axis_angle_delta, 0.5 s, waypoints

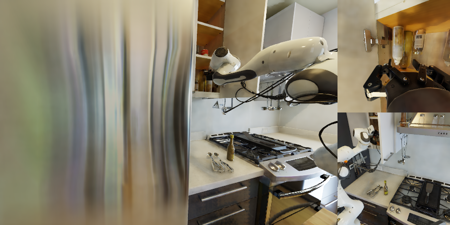R 727 30 696, 84 -52 -15, 53 85 0, 75. Camera -61 706 444, 94 -34 -9, -33 -94 2

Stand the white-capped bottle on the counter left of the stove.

position: 10.0 -6.2 -1.4; rotation: -0.30 -0.36 -0.88 6.9; gripper: 7.5
